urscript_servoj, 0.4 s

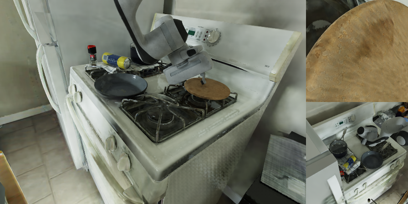R joints 6 55 0 -81 -55 135 69, 742 7 45, 25 -56 -79, 31 -73 61, 64. Camera 222 -355 323, 54 66 -53, 79 -61 6
servoj([0.0988, 0.9654, 0.0070, -1.4194, -0.9684, 2.3485, 1.2015])
rq_move(46)

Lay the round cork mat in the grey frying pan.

servoj([0.1396, 0.9394, -0.0159, -1.4428, -1.0019, 2.3233, 1.2276])
rq_move(123)
